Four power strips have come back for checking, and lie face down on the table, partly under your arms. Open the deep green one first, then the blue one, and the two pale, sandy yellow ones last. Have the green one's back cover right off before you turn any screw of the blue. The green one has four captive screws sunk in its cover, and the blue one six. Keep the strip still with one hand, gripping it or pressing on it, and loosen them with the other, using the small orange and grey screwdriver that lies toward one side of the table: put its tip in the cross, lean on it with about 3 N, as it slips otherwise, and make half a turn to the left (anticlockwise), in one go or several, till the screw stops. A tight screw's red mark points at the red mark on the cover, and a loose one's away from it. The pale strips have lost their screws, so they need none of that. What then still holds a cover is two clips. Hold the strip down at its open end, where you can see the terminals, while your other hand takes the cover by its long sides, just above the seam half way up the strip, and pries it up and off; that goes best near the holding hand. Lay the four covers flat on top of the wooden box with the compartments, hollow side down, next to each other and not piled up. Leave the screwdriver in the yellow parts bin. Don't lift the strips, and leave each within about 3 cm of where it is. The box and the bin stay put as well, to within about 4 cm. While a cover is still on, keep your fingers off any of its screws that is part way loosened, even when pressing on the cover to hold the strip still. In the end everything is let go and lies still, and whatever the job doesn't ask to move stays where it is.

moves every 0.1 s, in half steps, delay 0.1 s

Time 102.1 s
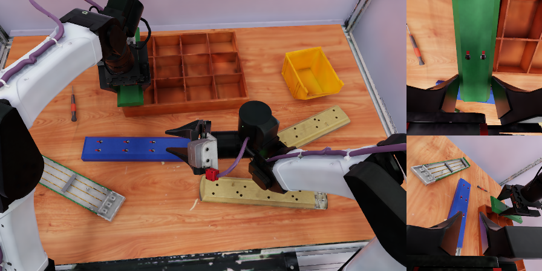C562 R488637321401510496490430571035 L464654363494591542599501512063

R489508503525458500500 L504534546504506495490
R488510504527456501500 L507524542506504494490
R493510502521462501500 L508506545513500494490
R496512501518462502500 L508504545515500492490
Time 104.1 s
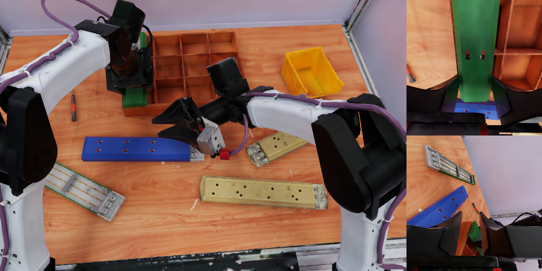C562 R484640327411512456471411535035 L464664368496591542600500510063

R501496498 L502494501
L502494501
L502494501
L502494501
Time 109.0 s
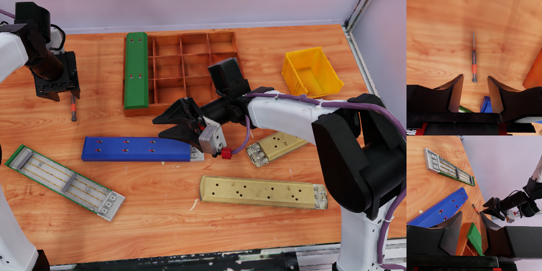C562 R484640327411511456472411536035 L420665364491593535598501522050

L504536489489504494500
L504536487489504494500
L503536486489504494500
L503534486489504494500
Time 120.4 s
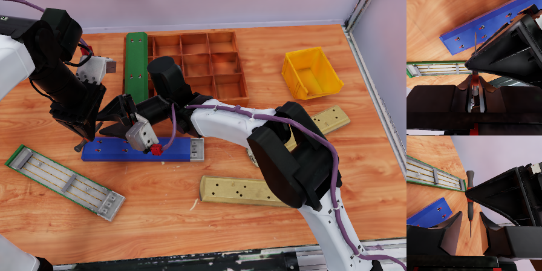C562 R451640329411511456472411535029 L447643322519598503592484465014

R500500500500500500464
R500500500500500500477
R500500500500500500492
R500500500500500500492
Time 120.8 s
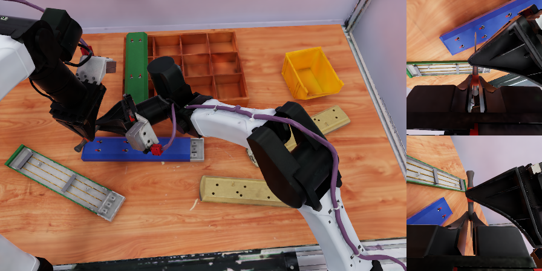C562 R451640329411511456472411536009 L447643322518598503592484465014

R500500500500500500492
L500498500500500500515
L500498500500500500515
L500498500500500500514
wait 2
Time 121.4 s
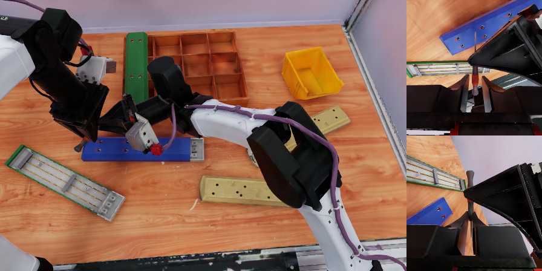C562 R451640329411511456472411536009 L447643322518598503592484465027

hold
hold
R501502498487508500492 L499498502505508491513
R503502497475518498492 L501498503510514482513
R504506495463526498492 L501498503515522475509
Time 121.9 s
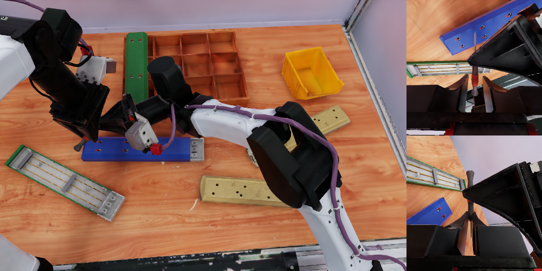C562 R451640329410510458472413540009 L447644322520598503591483463039

R504500493458530499492 L503494505517526468500
R503478497461532504492 L505486510523528463500
R503462503463536504492 L509486511523532461500
R504454506462536506492 L512488508523532461500
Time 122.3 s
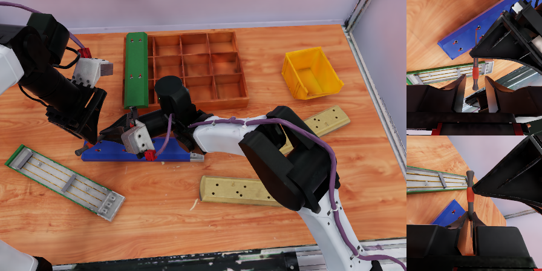C562 R451648327405507468474426562009 L445645322532595505585474454040

R506446506464538507492 L512486508524534460500
R506436506465538509492 L512486508524534460500
R506438506465540509492 L514484509527534458500
R506440508465540509492 L514484509527534458500
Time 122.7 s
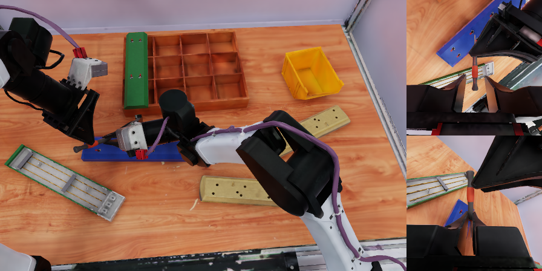C562 R451648328401505485485444582009 L444645323548587507572465440040

R508444509463540509492 L516484508527534458500
R509448509463540509492 L515482507527534458500
R511450510463540509492 L515484505525534458500
R511450510463540509492 L516488501520534458500
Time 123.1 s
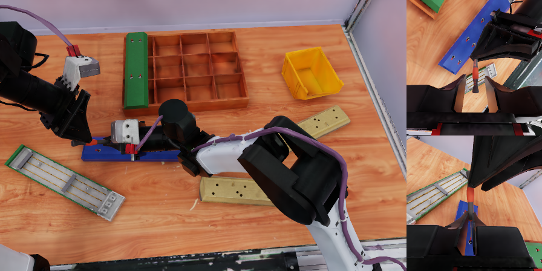C562 R451649328400506501499463593009 L444644325561579509557464426040

R511448510463540509492 L517492499516532457500
R509448509476532509492 L516494497511524466500
R509450511489522509492 L516490497509516473500
R509454511497514508492 L515484499507510479500
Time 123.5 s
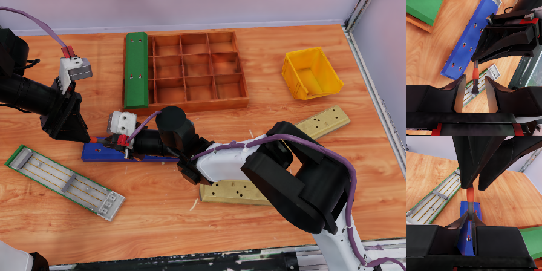C562 R452647329401506513511475596009 L443645325570572506545462419040

R511462510500510506492 L515484499504506482500
R511462506503506505492 L513486498501502485500
R509462505504506506492 L511486499500502487500
R507462504504504506492 L508488501499500489500
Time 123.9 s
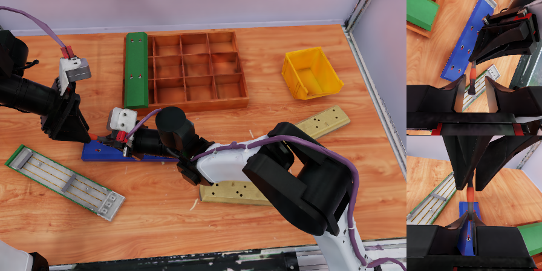C562 R452645329401506515514476596009 L445644324573569505542461418040

R505470504504502506492 L506492502501500492500
R503486503 L503494503
L501496503
R501504503
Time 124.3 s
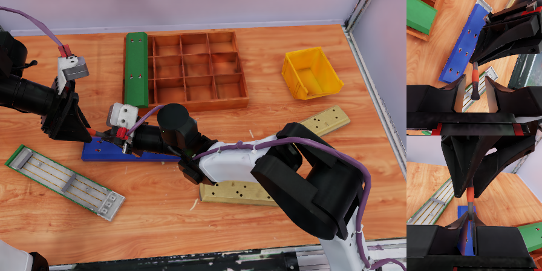C562 R453642329401504516515475596009 L445644324575566505541460418040

R501504503
hold
hold
L500506500
R498504499 L503512497499502504500
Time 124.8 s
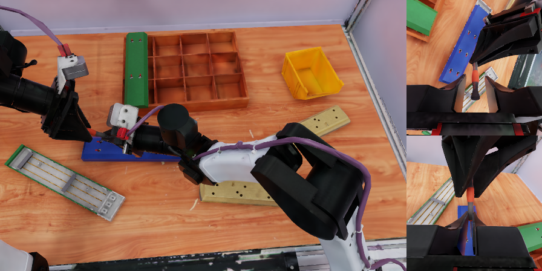C562 R453642329401503516515475596009 L445644324575566505540460418040

R499506497 L503514497
R499506497 L505516497
R500508500 L507520498
R500508500 L507520498
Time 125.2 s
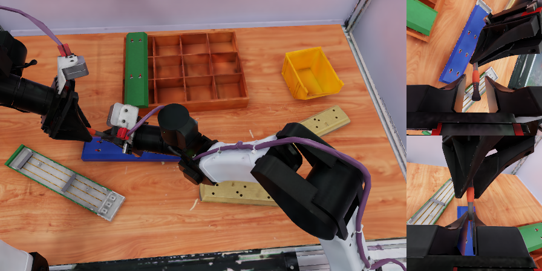C562 R453642329401503516515475596009 L445644325575566506541461417040

R500508500 L506518496496500505500
R499508497 L507518492494500504500
R499508497 L505518491494500504500
R501508498 L505518491494500504500
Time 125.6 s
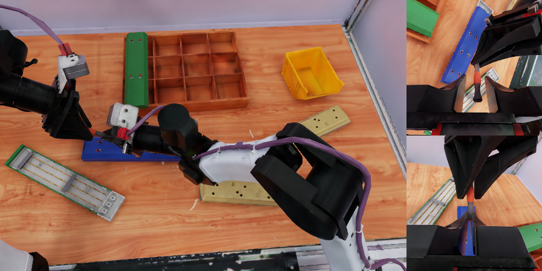C562 R453642329401503516515475596009 L446644325575566506540462417040

R500508500 L503518491494500504500
R500506500 L503516492494500504500
R501506498 L499512496
R499504497 L496508499
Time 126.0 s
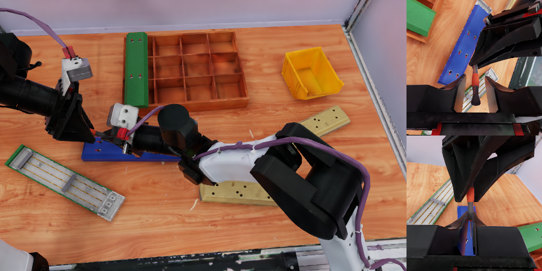C562 R453642329401503516515475596009 L447645324574567504541460418040

L496506499
L496504499
hold
hold
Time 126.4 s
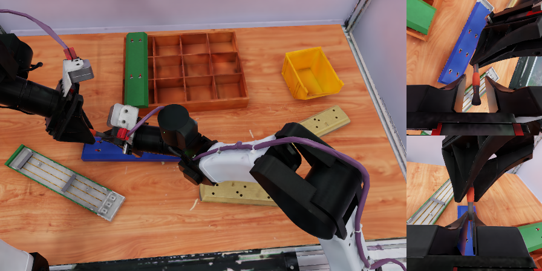C562 R453642329401503516515475596009 L446646324573568504541460418040

hold
hold
L500500500500500500460
L500500500500500500460
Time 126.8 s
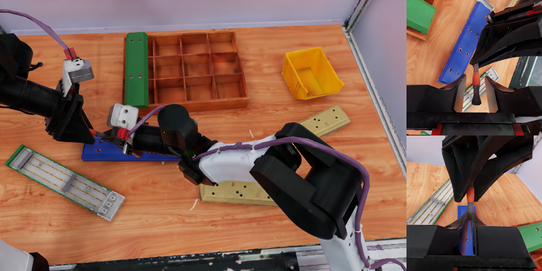C562 R453642329401503516515475596009 L446646324573568504541460418027

L500500500500500500474
L500500500500500500488
L500500500502500501488
L500500500500500500488
R500500500501500498532
R500500500501500498532
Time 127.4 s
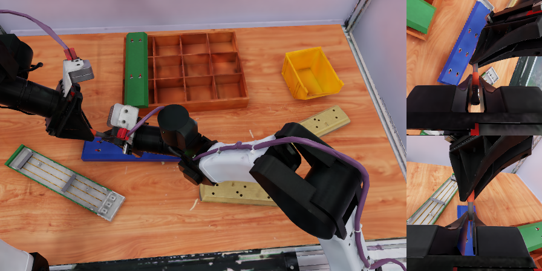C562 R453643329401503517515475596024 L446646324573568504542460418013

R500500500500500500528
hold
hold
hold
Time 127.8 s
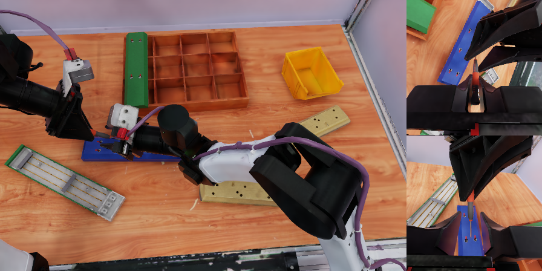C562 R453643329401504516515475596039 L446646324573568504542460418013

hold
R531500496
R559500492496502499500
R585496486
R566462497501502504500
R558438509493504508500
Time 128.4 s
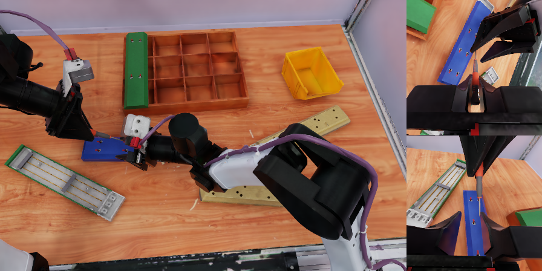C562 R463650327402511517515480597039 L446646324573568504542460418013

R554442510479504506500
R561466508462506500500
R565490509449508494500
R561504508442510489460 L513498500506514508490
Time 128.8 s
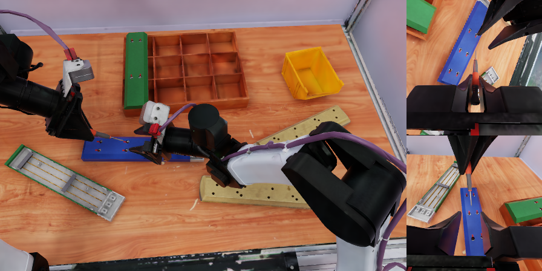C562 R471645330403512519518490598039 L446646324573568504542460418013

R559512501439508486460 L525496500511526518490
R560516497437508485474 L535494501516538527490
R560512497437508485500 L535490503519542532490
R559510499437508487500 L528490505520542534490
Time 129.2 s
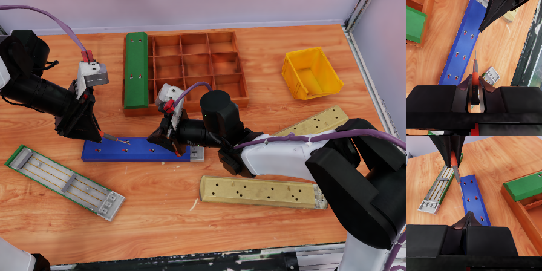C562 R479650333405524520524515596000 L452646324567574497531467411013

R558504498439508488500 L521494505520542534490
R554494501440508490500 L521496505520542536490
R554488503442508491500 L520494504520542536490
R552484501442506491500 L521494505521542537490
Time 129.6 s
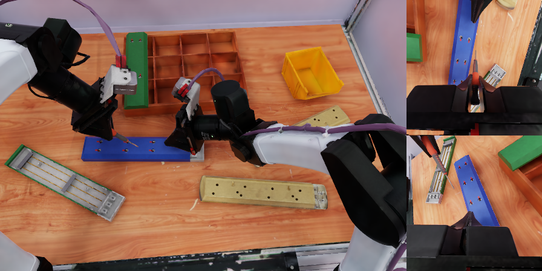C562 R489656336409538517533542585000 L458645324552585490513481403013

R553486499442506491500 L521492507521542537490
R554490497440506490500 L518492508521542537490
R555496493439506488500 L518490510521542539490
R556506491437506487500 L518490510521542539490
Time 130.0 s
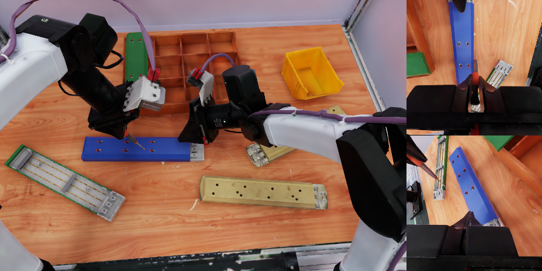C562 R497656340412545512539559571000 L464645325536593488493490401013

R556518489435506487500 L518490510521544539490
R548546482442504489500 L516490509521542537490
R537556479452502492500 L511490510520538534490
R522552478463500496500 L504488512518530529490
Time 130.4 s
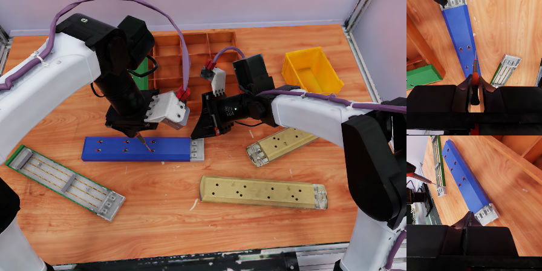C562 R504662341415552505546569556000 L468644325521597490475495403013

R510528482475498498500 L506488513518532529490
R504504489485498501500 L508490513520532530490
R502488494491498503500 L508490513517528525490
R499484497494498504500 L503498511513520519490
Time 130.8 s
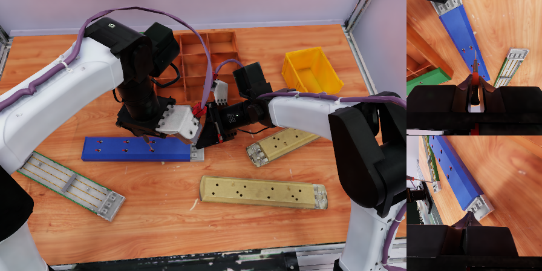C562 R506668339416554501547573550000 L472644325507600494459497409013

R498484499494500504500 L495500515510512514490
R500484500494500504500 L491504516509508511490
R500486500494500504500 L493508515509508509490
R500490500 L496514513508508509490
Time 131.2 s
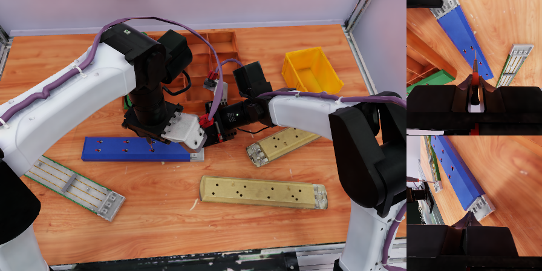C562 R505667339415553500546574549000 L472644326504600496457498410013

R501494498 L499518510508508509490
R499498496 L497514509506506506490
L495510509506504506490
L494504511505504504490
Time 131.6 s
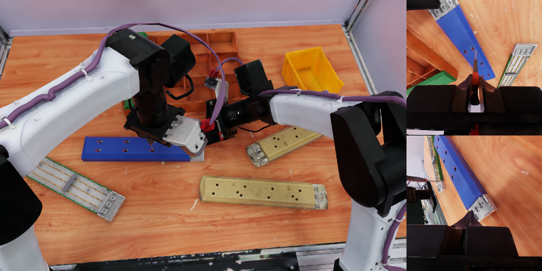C562 R505666339415552499546575548000 L472646326502600497455498411013

L494502511505502504490
L495502509505502504490
L493502508505502504490
L494502506
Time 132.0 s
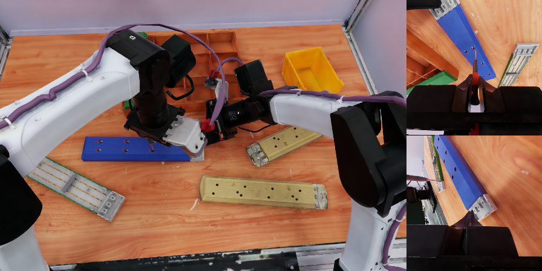C562 R505666339415552499546575548000 L472646327502600498454499411013

L494500504
L497498503
hold
hold
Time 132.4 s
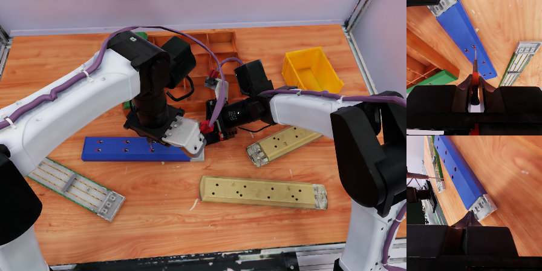C562 R505666339415552499546575548000 L472647328500600499453499411013

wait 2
R501510504 L501498498
R503518509 L502500501503500499490
R503526509
R501532509 L501500503504500499490
R501536509 L503496503507500498490
R502534507 L503496503509500499490
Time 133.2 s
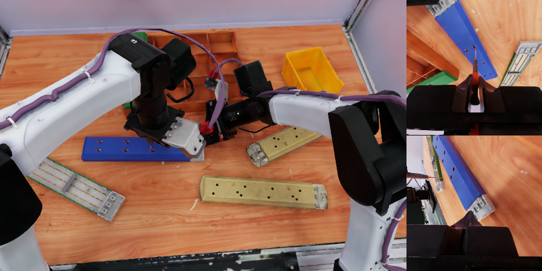C562 R505668339415552499546575547000 L471649328499600499453499412013

R502532507 L503494503509500499490
R504532506 L505488504509500497490
R511548499498502493500 L504484506512498496490
R519562494494504485500 L505484504512498496490
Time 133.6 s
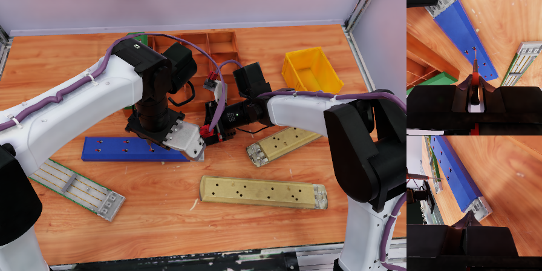C562 R505670340415552499546575548000 L471650328499600501453500412013

R519558494494504487500 L503484503509498497490
R523562495493506483500 L506488502508498496490
R525564494494506481500 L504492501508498496490
R530572491491506476500 L504496501506498496490
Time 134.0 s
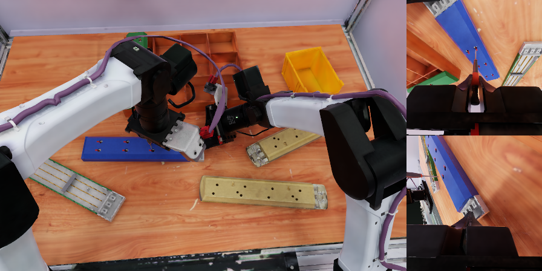C562 R506672339415553499547575546000 L471651328499600503453502412013

R528572491491506478500 L504492501506498496490
R531578489489506475500 L505488504506498496490
R534584488490508473500 L506488502506498496490
R536590487489508471500 L504488501505498497490
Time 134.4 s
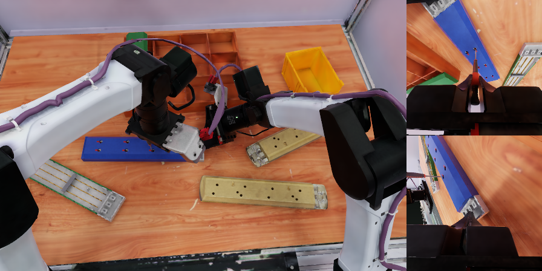C562 R506672339415553499547575546000 L472651328499600503453502412013

R539594485487508468500 L503490499
R541600484485510468500 L503490499
R544604483484510465500 L503492499
R544604483486510466500 L504490499505498497490
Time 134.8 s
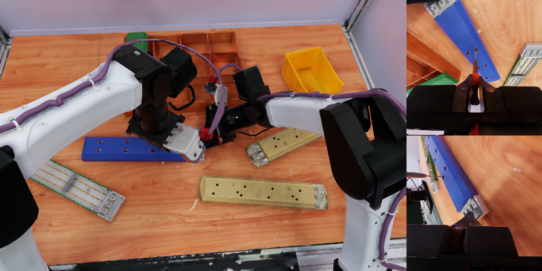C562 R506672339415553499547576546000 L471652328499600503452502412013

R544604483486508466500 L504488501506498496490
R544604483486508466500 L504486501506498496490
R544604483486508466500 L504486501504498495490
R544604481489508465500 L504484501504498495490
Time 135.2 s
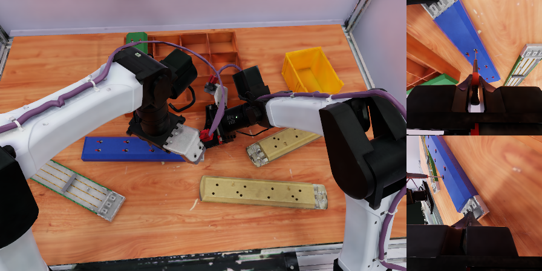C562 R505672339415553499547576545000 L471652328499600503452502412013

R544604481489508465500 L504484501
R544604481489508465500 L504488501
R544604481489508465500 L502492501
R544604481489508465500
